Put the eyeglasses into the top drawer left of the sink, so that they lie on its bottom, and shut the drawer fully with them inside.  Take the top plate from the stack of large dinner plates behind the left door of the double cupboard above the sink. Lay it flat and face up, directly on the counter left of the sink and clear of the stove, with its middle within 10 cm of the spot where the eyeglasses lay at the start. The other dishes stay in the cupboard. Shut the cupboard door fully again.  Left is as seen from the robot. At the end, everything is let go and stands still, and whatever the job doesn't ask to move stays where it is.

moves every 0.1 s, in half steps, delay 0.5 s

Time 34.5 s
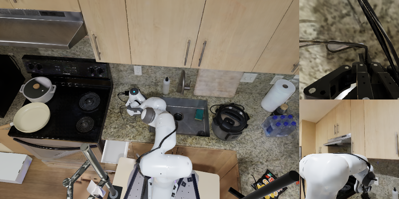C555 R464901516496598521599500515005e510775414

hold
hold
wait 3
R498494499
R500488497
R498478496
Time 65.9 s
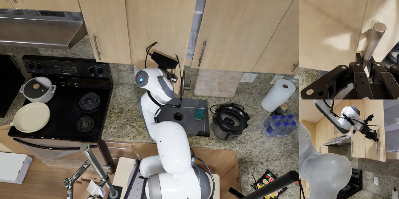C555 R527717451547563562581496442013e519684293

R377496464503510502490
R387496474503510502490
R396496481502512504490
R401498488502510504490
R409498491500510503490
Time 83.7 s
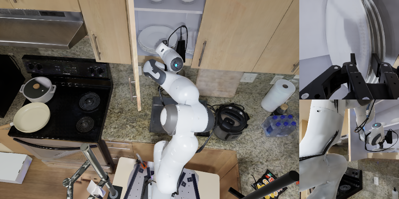C555 R518727521485546588508589455031e534678358

R502484507
R502484507
R502484507
R504484505
R504484505
R504484505
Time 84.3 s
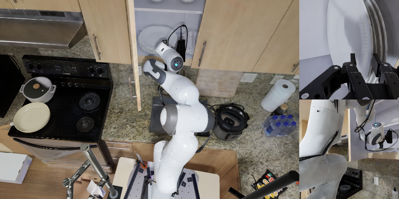C555 R518726521485546588508589455031e534678358

R504484505
R504482505
R504480505
R504478505
R504476505
R504476505
R504478505
R502480504
R503484502
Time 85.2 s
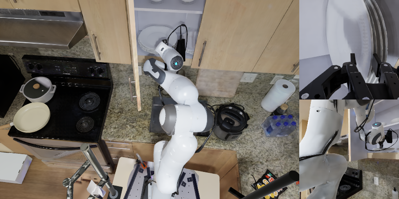C555 R518726522485547587509588454031e533677358

R503486502
R503488502
R503488502
R502488501
R503490500
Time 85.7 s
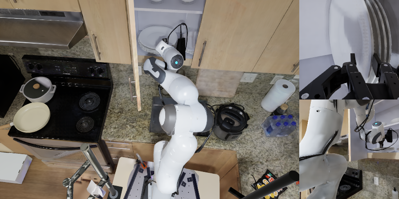C555 R518724522485546587509589455031e533677358

R503492500
R500494500
hold
hold
hold
hold
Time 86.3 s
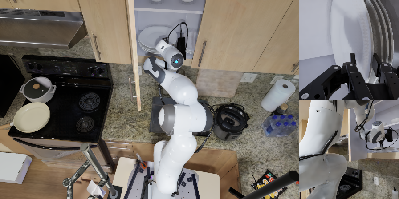C555 R518723522485546587509589454031e532677358

hold
hold
hold
R500504503
R500508507
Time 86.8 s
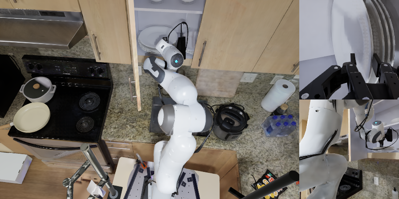C555 R518723523486546588508589455031e532677358

R497510513
R497514520
R495512526
R493508530
R493508530
R491508531
R491508531
R491508531
R492506527
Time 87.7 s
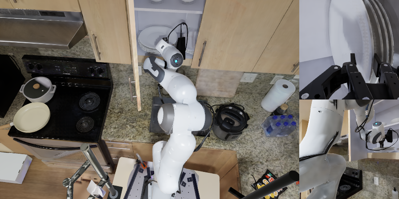C555 R518725524486547587508588454031e531678360

R493506525
R494504521504496501470
R495504519504496501470
R497502518504496501473
R495502516504496501482
